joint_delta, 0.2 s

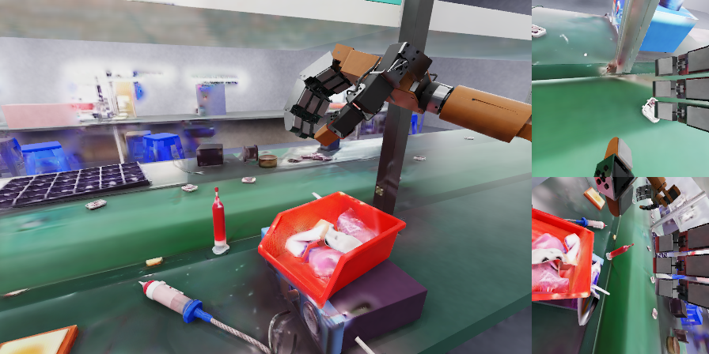R joints 39 52 -7 -98 18 18 120, 513 -90 280, -23 47 -85, -97 -3 25, 69, tips -134 -46 136, -172 -125 132, -147 -153 129, -123 -179 116. L joints -44 69 -100 40 -80 -104 125, 452 818 64, -28 -43 -86, -91 40 10, 69, tips -132 54 133, -163 133 129, -137 160 128, -111 184 116. Torso joints 205. Base. Camera 72 1 364, 94 0 -35, 0 -100 0

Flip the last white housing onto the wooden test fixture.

R500500500500500500500499t500500500i500500500m499500500r500500500 L526475535452512487522499t500500500i499501500m500500500r499501500 B500500500
